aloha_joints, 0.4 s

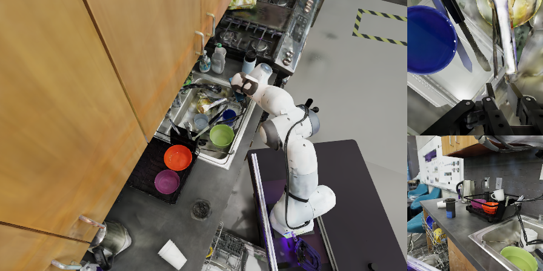R joints -74 38 -9 -96 39 140 55, 715 145 145, 16 35 -92, 94 21 25, 23. Camera -182 421 1445, 45 -4 -89, -10 -99 0
[-1.298, 0.662, -0.164, -1.673, 0.679, 2.442, 0.956, 0.26]

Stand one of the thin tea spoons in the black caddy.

[-1.291, 0.688, -0.169, -1.660, 0.686, 2.467, 0.978, 0.27]
